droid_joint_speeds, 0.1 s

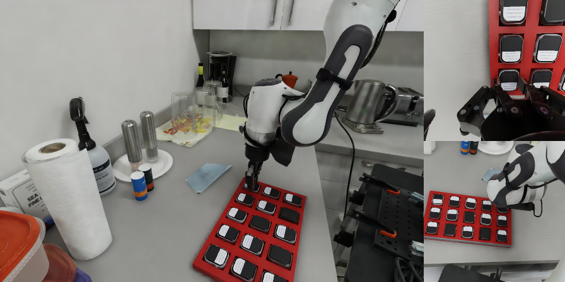R joints 6 30 8 -133 -18 163 17, 487 145 29, 1 0 -100, -23 97 0, 41. Camera 248 645 483, 56 -67 -48, -76 -65 2

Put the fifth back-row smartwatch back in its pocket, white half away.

[0.00, 0.00, 0.00, 0.00, 0.01, 0.00, -0.02, 0.93]
